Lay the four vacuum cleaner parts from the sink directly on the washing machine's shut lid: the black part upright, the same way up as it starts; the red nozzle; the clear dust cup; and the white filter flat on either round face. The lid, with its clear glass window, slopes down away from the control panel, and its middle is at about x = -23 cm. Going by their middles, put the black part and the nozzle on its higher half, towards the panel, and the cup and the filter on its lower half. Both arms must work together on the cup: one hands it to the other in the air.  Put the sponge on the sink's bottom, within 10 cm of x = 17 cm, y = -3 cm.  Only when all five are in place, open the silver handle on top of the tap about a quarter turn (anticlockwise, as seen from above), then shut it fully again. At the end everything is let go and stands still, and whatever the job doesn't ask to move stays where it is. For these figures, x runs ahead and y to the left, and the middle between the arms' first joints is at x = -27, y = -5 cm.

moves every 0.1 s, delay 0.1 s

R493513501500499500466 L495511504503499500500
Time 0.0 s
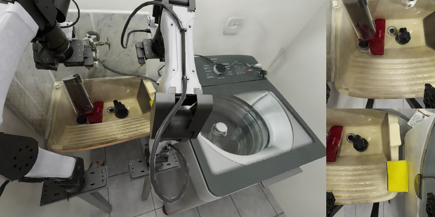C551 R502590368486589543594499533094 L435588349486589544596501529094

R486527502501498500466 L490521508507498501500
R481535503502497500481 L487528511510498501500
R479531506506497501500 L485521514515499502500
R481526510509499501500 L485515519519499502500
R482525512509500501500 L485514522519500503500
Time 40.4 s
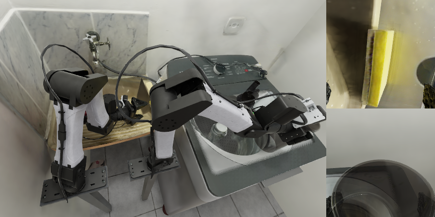C551 R631595318597515520519507402077 L496656366583526550521403516093

R501502498
R500502499
R499502499
R499502499
R499502499
R499502499
R500502500
R499502500
R499502500
R500502500
R500502500
R499502500499500501517 L500501500499500500467
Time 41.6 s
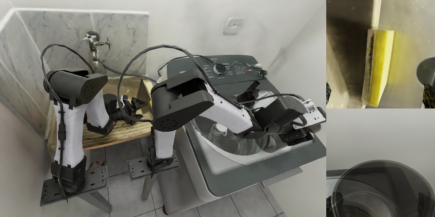C551 R631595317597514520519508402077 L496656366583526550521403515093

R500502500499500501517 L500501500499500500467
R500502500500500501514 L500501500499500500482
hold
R500497501
R500497501
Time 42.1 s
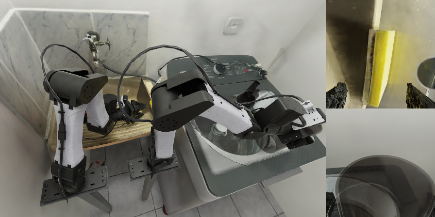C551 R631596317597515519518508402093 L496656366583526550521404516061

R490494500 L510503505
R481491498 L519505510
R480490498 L518506509
R477484497 L517510507
R478483497501499497500 L513511507497498500500
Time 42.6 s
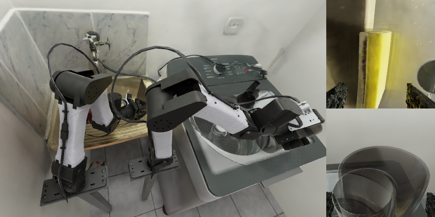C551 R628597316597517519517508402093 L501656369583525549521403513061

R477487497 L515510508497498500500
R482490499 L511509504497499500500
R485491501 L509508503497499500500
R486492502 L507510503496499500500
R485492502 L508510503496499500500
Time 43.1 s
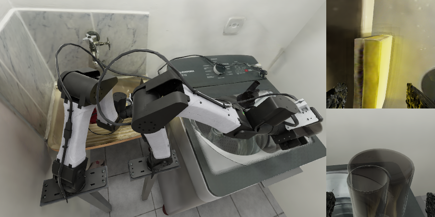C551 R622594314597516518516508402093 L505657372583525550521403513061

R485490501 L508510502496499500500
R486490501 L508510502497499500500
R486491501 L508510502497499500500
R487492502 L508510501497499500500
R490492503 L505508500497499500500
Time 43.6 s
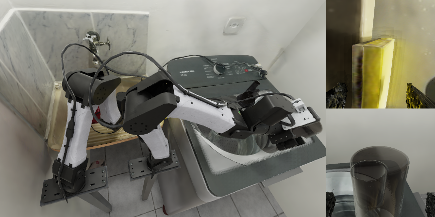C551 R618593313597516517516508402093 L508658374583525550522403513061

R493492503 L503508499497499500500
R494494504 L501507499497499500500
R495493504500498498500 L502507498497500500500
R495493504500498498500 L502507498497500499500
R495493504500498498500 L502507498497500499500
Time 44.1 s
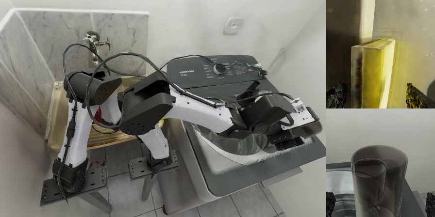C551 R617593313597516517516508402093 L508659374583526550522403513061

R497495504 L502506498
R498499504 L501501499
R499501503 L501498500
R500501502 L500498501
L500498501
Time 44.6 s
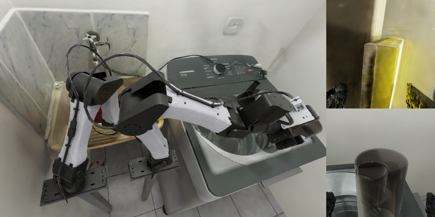C551 R616591313597515518517508402093 L509661373583527549521404517061

L500498501
L500498501
L500498500
L500497500
L500498500
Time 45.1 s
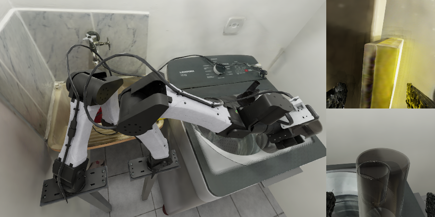C551 R616591313597515518517508402093 L509661373583527549521404517061

hold
hold
hold
hold
hold
L500501500499500501460
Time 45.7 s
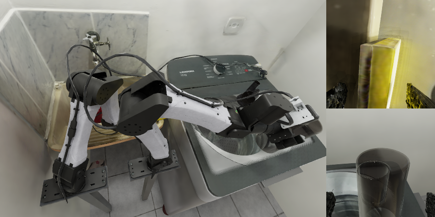C551 R616591313597515518517508402093 L509660374583526550521403516061

L500501500500500501460
L500501500500500501470
L500501500499500501489
L500502499499500501492
L500503499498500501493
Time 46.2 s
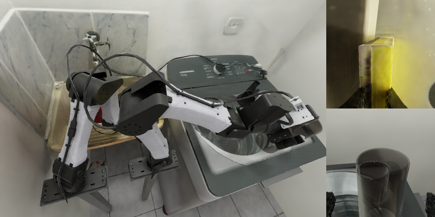C551 R616591313597515518517508402093 L509660374583525550520403514019

L500503499498500501493
L500503499498500501493
L496494498
L493485497
L478474499498500501504
L463466501
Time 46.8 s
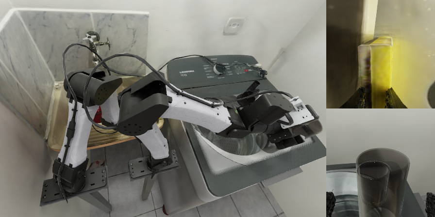C551 R616591313597515518517508402093 L509658374583527549522404516019

L460468502
L468476499
L481487492500505499500
L487492489499506499500
L490489490501505499500
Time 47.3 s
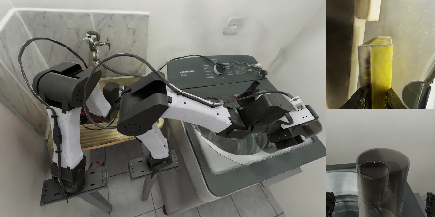C551 R616591313597515518517508402093 L496650377580529552522404519018

L489485494503504498500
L491484494503504498500
L491485495503504498500
L491485495503503498500
L492484496504503498500
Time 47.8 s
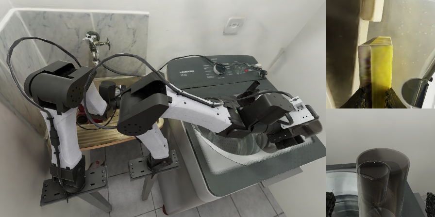C551 R616591313597515518517508402093 L492649376581530551523405520018

L495485496504503498500
L497486495504503498500
L498487495504503498500
L498487496504503498500
L498487496505503498500
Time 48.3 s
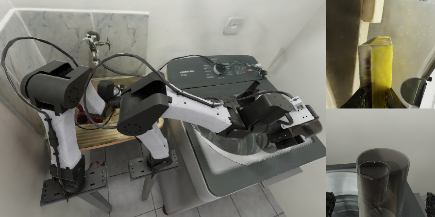C551 R616591313597515518517508402093 L491649376581530551523405521018

L498487496505503498500
L499488497504502498500
L500492498503502498500
L501495499503501499500
L500497500
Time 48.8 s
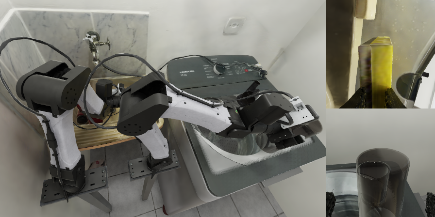C551 R616591313597515518517508402093 L491646375582528549522404518018

L500498501
L500498502
L500499502
hold
hold
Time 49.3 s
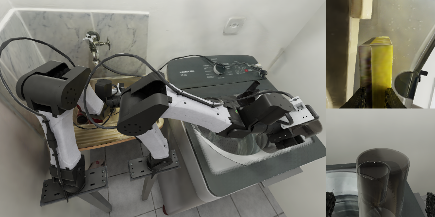C551 R616591313597515518517508402093 L491645375583526550521404516018

hold
hold
R486495502497497505500 L492506505496493502500
R471491504495495509500 L485510509493487504500
R471490504495495509500 L485510509493486505500
R463487506494494510500 L481513511490482506500
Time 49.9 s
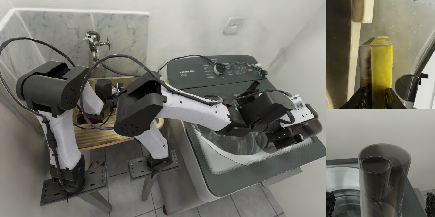C551 R613590314596519519519506402093 L489646376580528553522404517018

R460495507492492514500 L477516513488479506500
R466504506493493514500 L480517510488482505500
R461504508493492515500 L479520510487481506500
R457505510492490517500 L477521510486479507500
R464506509494492514500 L480517508488481506500
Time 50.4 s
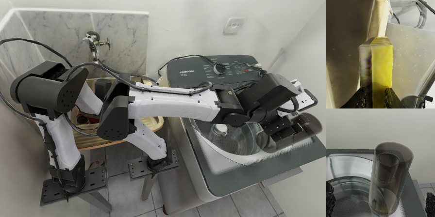C551 R602584314592530523524501403093 L483649380568536564524407527018

R459503512493489513500 L478517510488480506500
R454506515493487514500 L477518512488478507500
R462506514494489512500 L481515509489482505500
R458504516494487512500 L481514512489480506500
R454506519493486512500 L479513515490478507500
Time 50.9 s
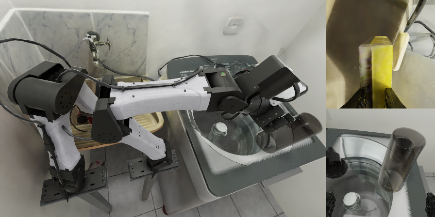C551 R590581318585543530534497406093 L475655383551548572523413543017

R462506515495488511500 L483508514492482506500
R459505517495486510500 L480512515491480506500
R456506518494485510500 L477518515489478507500
R451506524494481510500 L474525517488475508500
R449505526494480509500 L472533517486473509500
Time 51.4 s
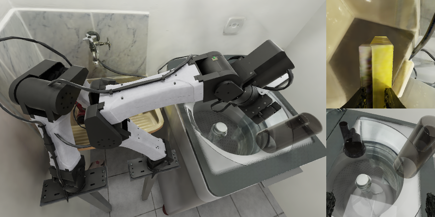C551 R577580324575553539549494413093 L469657388532555577518417553017

R449507524494480509500 L469545514484472509500
R450508524494480509500 L467549513483471510500
R455508520494482508500 L468551512484473510500
R459508517495484507500 L470551512485474510500
R466508511495488506500 L474547508487478509500
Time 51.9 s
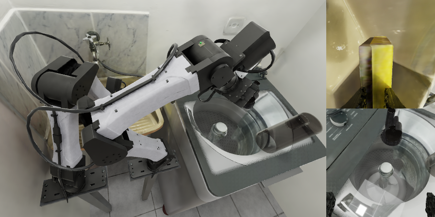C551 R562579336558560554572494431093 L460669396505567574507426566017

R469507509495490506500 L475548506488479508500
R471506508495491505500 L475549505488480508500
R472505508495491505500 L475551506488480509500
R471506508495491505500 L477549502489483508500
R472506507495492505500 L479544498490485507500
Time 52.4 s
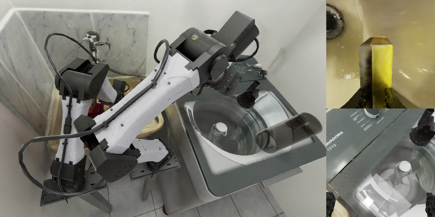C551 R550579343544564563585494447093 L453683402488573567497432573017

R476507507494494506500 L482538494491488507500
R486508501495498505500 L486529493492491506500
R490508500495500505500 L488524492493493506500
R490508498495500504500 L489522492494494505500
R489506500496499504500 L490523492494494505500
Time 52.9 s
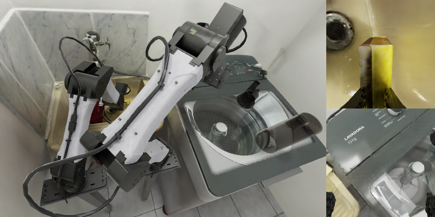C551 R542579348534567566591495458093 L451691403482575564494434575017

R490506499496499503500 L491523492494495505500
R492506498496500503500 L491521492495495505500
R492506498496500503500 L491518494496495504500
R493505498496500503500 L491518495496495504500
R493505498496500502500 L491517496496495504500
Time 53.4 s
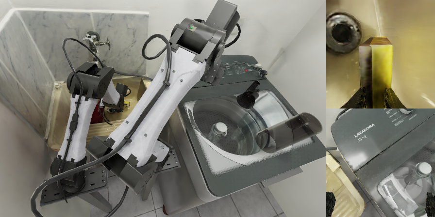C551 R538579350528569567593496464093 L451694402481576562494436577017

R496506497496501502500 L492515496497495504500
R498506495497503502500 L491514495497495504500
R500505493497504502500 L491513495497495504500
R500505493497504502500 L491513495497495504500
R500505493497503501500 L491513495497495504500
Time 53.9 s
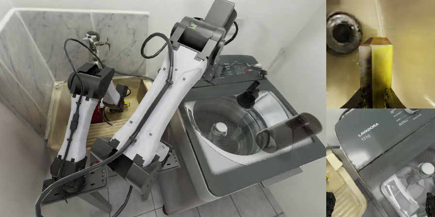C551 R537580351527569567594497466093 L451695403481576562494436577017

R500505494497503501500 L492511495497496504500
R499504495497502501500 L495507496498497503500
R499503496 L497503497498498502500
R500502497 L499502497
L500503497
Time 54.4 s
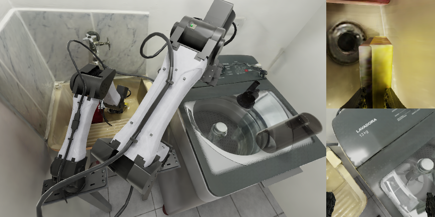C551 R536581349527571564593497464093 L448697402475576560493437577017

L500503496
L500502497
L501502497
L501502498
L501501498
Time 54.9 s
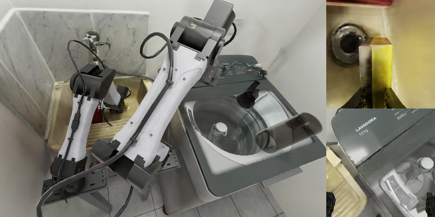C551 R536581349527572564593497464093 L448698402475577559492438578017

hold
hold
R500499501501500500462 L500501499500501500538
R500499501501500500462 L500501500500501500538
R500499501501500500479 L501500500500501500522
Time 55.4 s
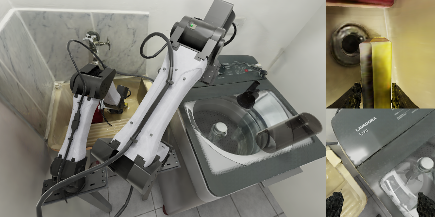C551 R536581349527572564593497464066 L448698401475577559492438578043

hold
hold
hold
L504489491
L508478482
L508466474500503501500
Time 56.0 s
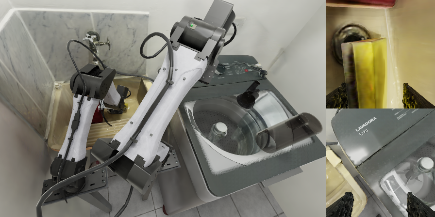C551 R536581349527572564593497464056 L448699399474578557493439579054

L509449478503505502500
L508445488506506502500
L502447487505509504500
L498453482503512506500
L496455478501515507500
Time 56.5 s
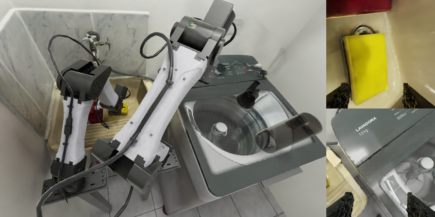C551 R536581349527572564593497464056 L449686390476577559500440580054

R487507502500495500500 L496453480502517507500
R474515504500490499500 L498453481502518507500
R464523505499486500500 L496454479501518508500
R463523502499488499500 L494455478500518508500
R467521503500490498500 L494456476500518508500
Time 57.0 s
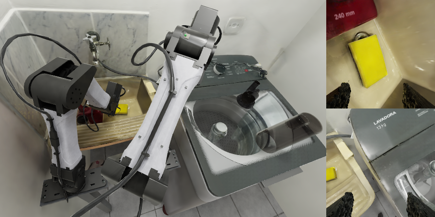C551 R527586351517573567597498478056 L447670381480575563521440577054

R469522504500491498500 L494457475500518508500
R472522504500492497500 L494459473499518509500
R473522505500493497500 L494460473498517509500
R473521506501493497500 L493461472498517509500
R485514505501498498500 L496473477498513507500
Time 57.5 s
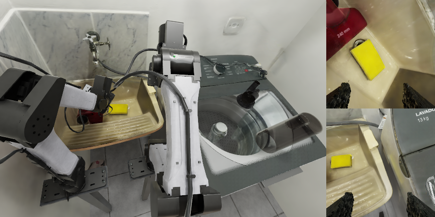C551 R510595351502573568600497501056 L444653373484572568542443571054

R485513505501498498500 L495476476497512507500
R481514506502496498500 L495475474496512508500
R471521506501492497500 L492467472498512509500
R480517505501495497500 L495471479500510507500
R481515507502496498500 L494470480500509507500
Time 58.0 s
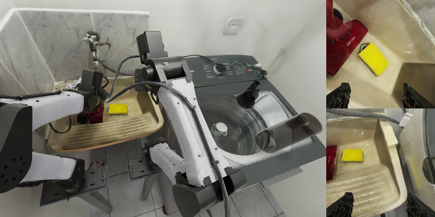C551 R498602352492574567599497515056 L440641365485571568556449565054

R478516508502494498500 L493468480499509508500
R471522508501491497500 L491458479501509509500
R478517507500493497500 L494459487503507507500
R478517509501494497500 L494458487503507507500
R475518510502493498500 L492460484502507508500
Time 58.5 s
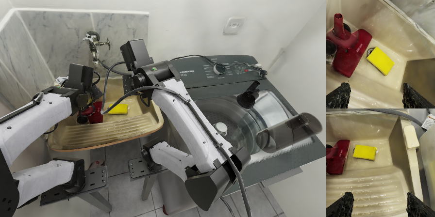C551 R488608353484574566596497527056 L437631358483571568567457561054

R467524509501490498500 L489453480503506510500
R476519508501493497500 L493458485505505507500
R475518509501493498500 L493459485504506508500
R472518510502492498500 L490460482503505509500
R467523509502489498500 L487452480504505511500
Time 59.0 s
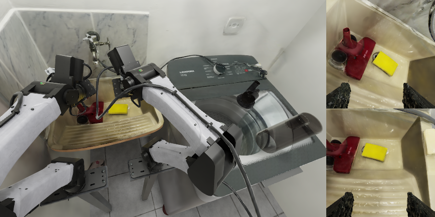C551 R477615356478575563592496538056 L433619353479569569574465557054

R475519507501491498500 L491457484505505508500
R474519508501490498500 L491458483505505509500
R469519508501489499500 L490459481503505509500
R462526507501486499500 L489452479504506510500
R471523504500488499500 L493458484505505508500
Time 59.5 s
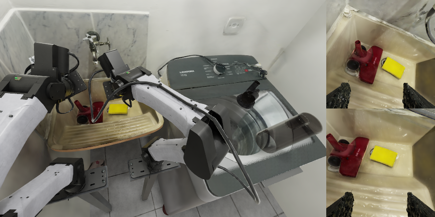C551 R466623359472575561588495547056 L428606347474566570580474554054

R471521505501488499500 L495459482505506508500
R468520507501488500500 L495461481504507509500
R462527507501486499500 L491452478505507510500
R472524504500489499500 L496458482506507508500
R472522504501489499500 L498459482506508508500
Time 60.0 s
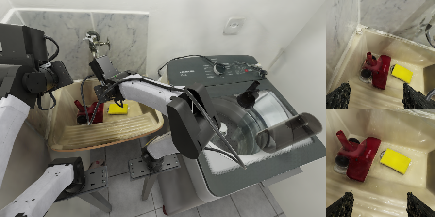C551 R455632362466575557582494557056 L422592341468561572584483552054

R469522506501488500500 L498460481504509509500
R464528508500487499500 L495453478505509510500
R472523505500489499500 L499459484506508508500
R471520506501489500500 L502461484505510509500
R467517508502489501500 L503461483504511510500
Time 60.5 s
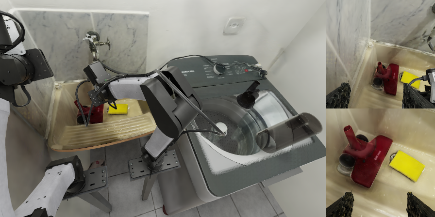C551 R446641365462577552576494564056 L417579334464556574587492549054

R462523510502488501500 L498453480505510511500
R468516508502489501500 L503462487505510509500
R465511510503489503500 L511478495504511505500
R462511513503489503500 L516491502503512502500
R457519515502488502500 L513492502503509501500
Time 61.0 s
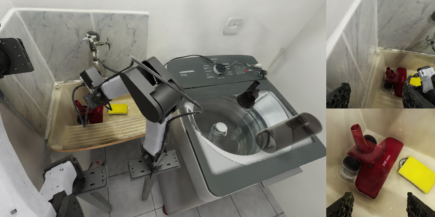C551 R437651369458577548570494571056 L414569328461552576589500545054

R457525513502487501500 L510490501504506501500
R458525512502487501500 L509488501505505501500
R460522511502488502500 L507488500505503501500
R468514508502490502500 L504490500504502501500
R472512506502490502500 L502493499503500502500
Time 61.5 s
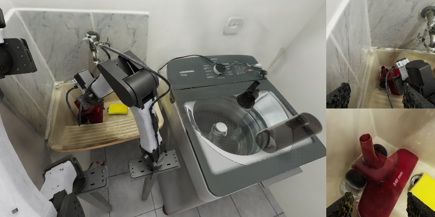C551 R424662374454577544563494577056 L416568328466552579592500540054

R475511505501491501500 L501494499503500502500
R475513504501491501500 L500495499
R479514502500492500500 L498497500
R482513500500493500500 L498498502
R484511500500493499500 L498498502
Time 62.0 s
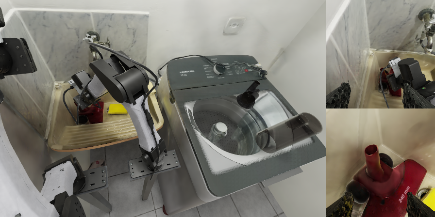C551 R417666377450576541559495581056 L417567328466550580592500539054

R485510500500493499500 L498499501
R486509499500494499500
R487511499500494499500
R488512498500494499500
R489510498500494499500 L500502501
